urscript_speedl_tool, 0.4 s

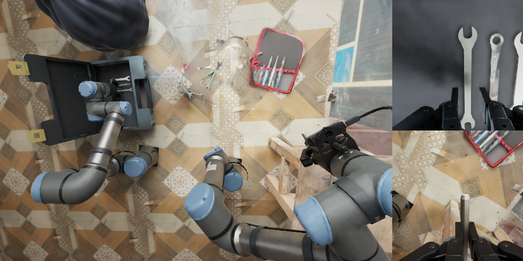R 292 600 -159, 0 100 0, 83 0 56, 9. L -613 1132 17, 0 100 0, -9 0 100, 26. Camera 1175, -11 97 -20, 99 12 0

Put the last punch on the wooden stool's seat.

speedl(in_tool([-0.284, -0.022, 0.044, 0.01, 0.00, 0.96]), a=5) # right
rq_move(255) # right
speedl(in_tool([0.000, 0.000, 0.000, 0.00, 0.00, 0.00]), a=5) # left
rq_move(181) # left
